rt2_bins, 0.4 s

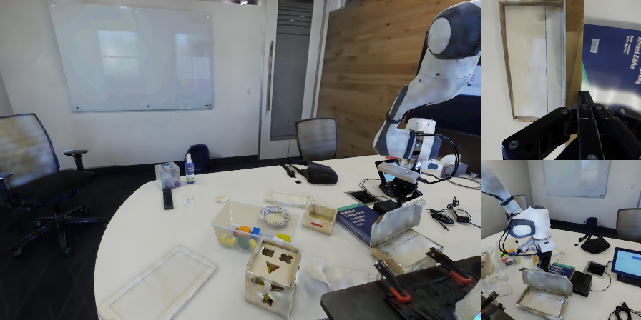R 435 -239 190, -2 0 -100, 99 15 -2, 0. Camera -148 615 679, 89 -28 -36, -30 -96 2

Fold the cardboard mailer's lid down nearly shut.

0 95 122 111 128 128 128 255
